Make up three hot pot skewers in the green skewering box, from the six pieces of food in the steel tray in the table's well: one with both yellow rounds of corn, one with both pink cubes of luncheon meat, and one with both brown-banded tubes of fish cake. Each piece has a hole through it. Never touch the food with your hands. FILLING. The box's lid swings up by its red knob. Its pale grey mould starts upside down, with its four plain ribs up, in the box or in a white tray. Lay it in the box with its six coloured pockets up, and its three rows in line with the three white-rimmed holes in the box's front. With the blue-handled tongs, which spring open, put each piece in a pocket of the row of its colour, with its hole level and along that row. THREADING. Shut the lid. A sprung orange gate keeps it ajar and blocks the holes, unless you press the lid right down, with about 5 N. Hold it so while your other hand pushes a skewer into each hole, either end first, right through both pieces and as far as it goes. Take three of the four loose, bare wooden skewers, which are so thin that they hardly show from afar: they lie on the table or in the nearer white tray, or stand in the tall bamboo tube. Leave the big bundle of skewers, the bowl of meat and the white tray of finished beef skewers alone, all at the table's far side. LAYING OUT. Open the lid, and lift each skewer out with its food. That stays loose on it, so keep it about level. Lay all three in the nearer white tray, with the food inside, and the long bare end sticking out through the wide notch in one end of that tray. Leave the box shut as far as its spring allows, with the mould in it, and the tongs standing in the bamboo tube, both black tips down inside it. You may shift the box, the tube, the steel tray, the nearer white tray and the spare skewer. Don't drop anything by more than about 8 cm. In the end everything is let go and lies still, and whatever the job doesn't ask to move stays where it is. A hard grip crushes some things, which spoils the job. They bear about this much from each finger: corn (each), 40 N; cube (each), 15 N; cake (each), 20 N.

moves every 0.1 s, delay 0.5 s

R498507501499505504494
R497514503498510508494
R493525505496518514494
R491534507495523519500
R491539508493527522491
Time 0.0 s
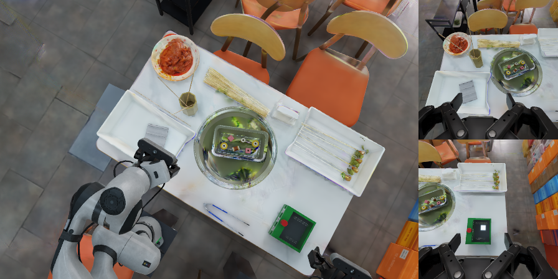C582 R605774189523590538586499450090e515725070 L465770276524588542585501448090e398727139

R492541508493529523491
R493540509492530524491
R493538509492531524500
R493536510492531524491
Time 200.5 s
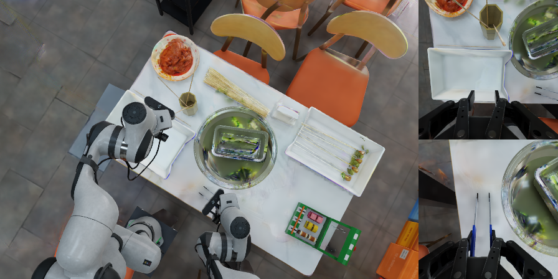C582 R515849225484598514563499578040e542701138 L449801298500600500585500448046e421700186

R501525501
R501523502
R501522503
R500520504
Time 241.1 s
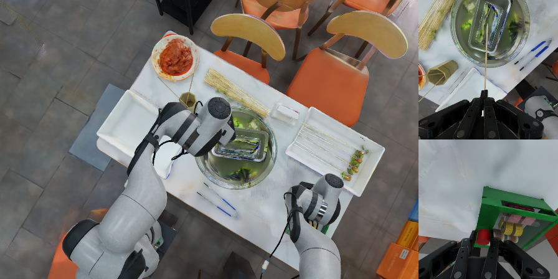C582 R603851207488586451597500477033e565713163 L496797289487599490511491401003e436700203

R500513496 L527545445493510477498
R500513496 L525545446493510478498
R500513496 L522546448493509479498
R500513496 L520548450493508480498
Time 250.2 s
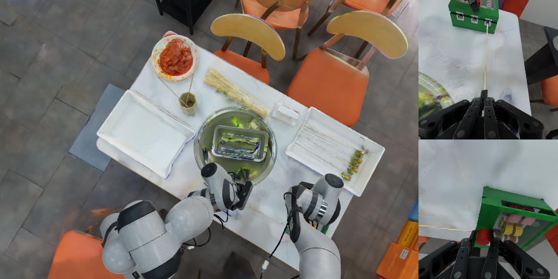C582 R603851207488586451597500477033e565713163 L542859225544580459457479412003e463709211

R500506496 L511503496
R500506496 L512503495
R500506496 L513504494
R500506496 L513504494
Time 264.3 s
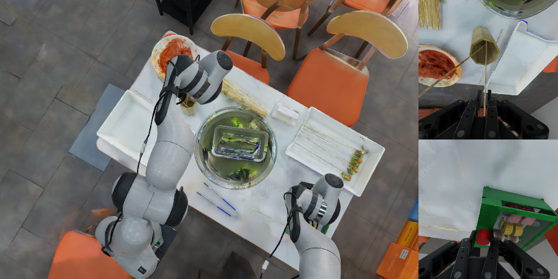C582 R603851207488586451597500477033e565713163 L467808346447585499479485403016e461720238

R500509496 L490508502501502498500
R500509496 L491507502500502498500
R500509496 L493505501500502497500
R500509496 L496504501500502497500
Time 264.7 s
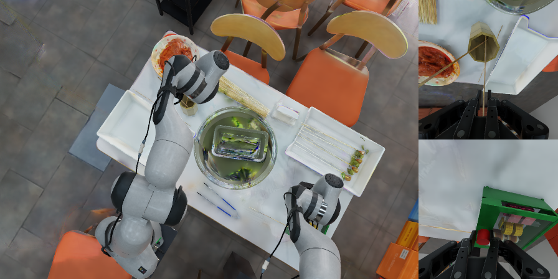C582 R603851207488586451597500477033e565713163 L464809346446584498480484403016e460720238

R500509496 L498503501500503497500
R500508496 L499503500500503497500
R500508496 L499503500500503497500
R500508496 L499503499500503497500
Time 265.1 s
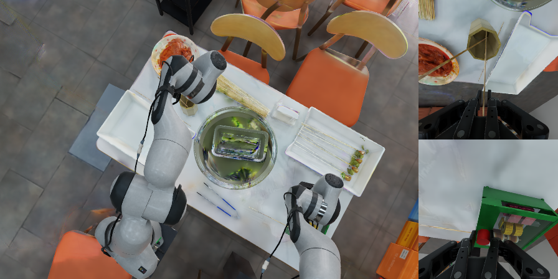C582 R603851207488586451597500477033e565713163 L461811346446584498480485403016e460720239

R500508496 L499503499500503498500
R500508496 L499502498
R500508496
R500508496
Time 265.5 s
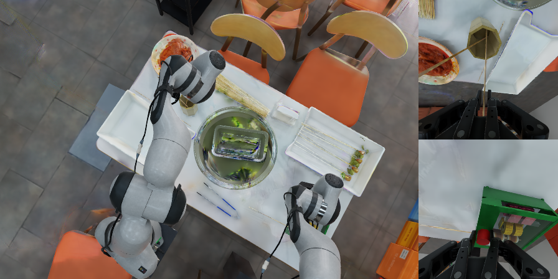C582 R603851207488586451597500477033e565713163 L461811347446584498480485403016e460720239

R500508496
R500508496
R500508496
R500508496
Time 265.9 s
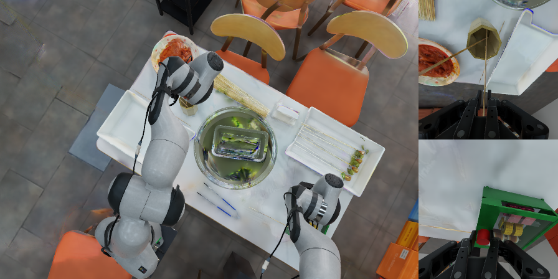C582 R603851207488586451597500477033e565713163 L460812347448585499478486404016e459719238

R500508496
R500508496
R500508496 L500500501500499500484
R500508496 L500500501500499500484
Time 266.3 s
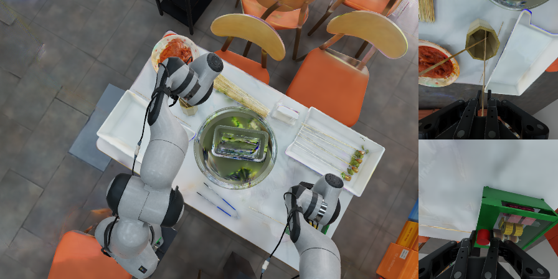C582 R603851207488586451597500477033e565713163 L460811346448585500477486404016e458719237

R500508496 L500500501500499500485
R500508496
R500508496
R500508496
R500508496
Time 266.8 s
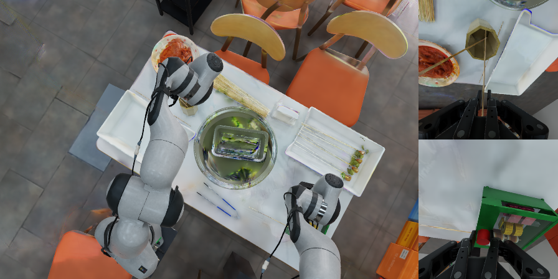C582 R603851207488586451597500477033e565713163 L460811346448585500477486404009e458719237

R500508496
R500508496
R500508496
R500508496 L499493502
R500508496 L497485503
R500508496 L494472504
R500508496 L491462505
R500508496 L488454505
R500508496 L487450505
R500508496 L486448504
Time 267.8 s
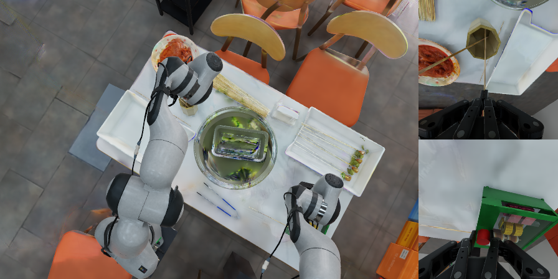C582 R603851207488586451597500477033e565713163 L460811347448585500477486404003e458719237

R500508496 L486448503
R500508496 L486449503
R500508496 L486450504
R500508496 L486451504
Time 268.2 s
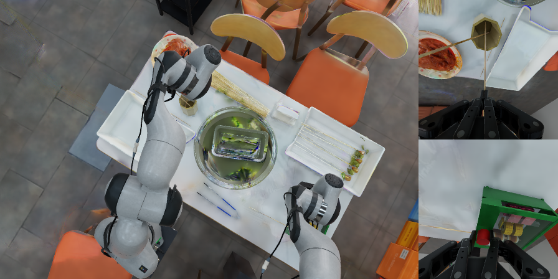C582 R603851207488586451597500477033e565713163 L458801349448585499479487403003e457718238

R500508496 L486451505
R500508496 L488457505
R500508496 L489464504
R500509496 L493478503
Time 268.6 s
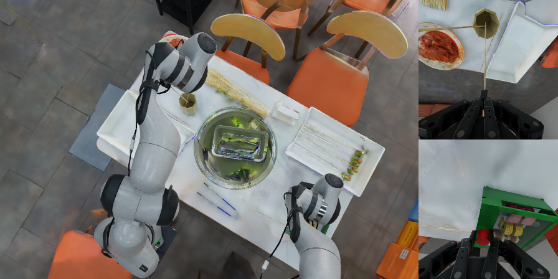C582 R603851207488586451597500477033e565713163 L454786351448586499479487403003e455717238

R500509496 L496490503498502502498
R500509496 L499497502498502502498
R500509496 L500500502498502502498
R500509496
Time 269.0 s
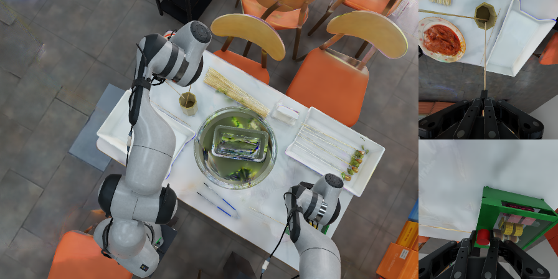C582 R603851207488586451597500477033e565713163 L450773353449586500479487403003e453717238

R500509496
R500509496 L499499501
R500509496 L499498500
R500509496
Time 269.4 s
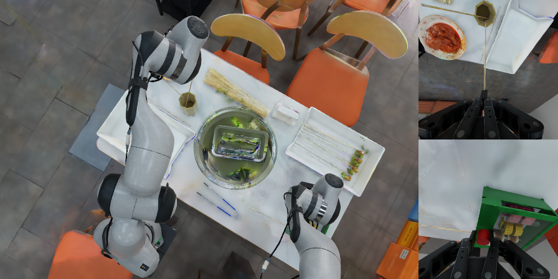C582 R603851207488586451597500477033e565713163 L449769353449586500479487403003e453717239

R500509496
R500509496
R500509496
R500510496
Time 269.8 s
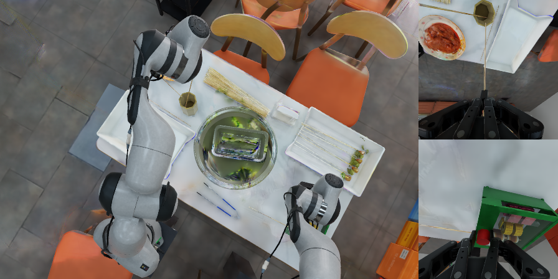C582 R603851207488586451597500477033e565713163 L449769354448585499478486404003e453718240

R500510496
R500510496
R500510496 L505504492499500498498
R500510496 L511507485498500496498
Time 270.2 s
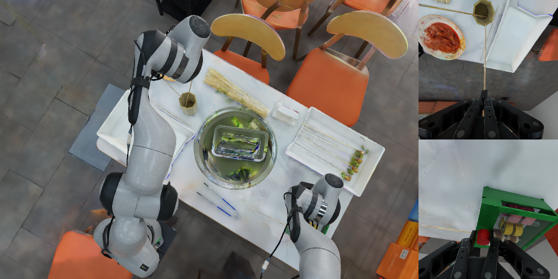C582 R603851207488586451597500477033e565713163 L449768353447585499477485404003e454718240

R500510496 L523514469497500491498
R500510496 L533520455495500487498
R500510496 L542525441494500483498
R500510496 L547528432495499481498
R500510496 L549531429495499480498
R500510496 L549535428495499480498
R500511496 L548538428495498480498
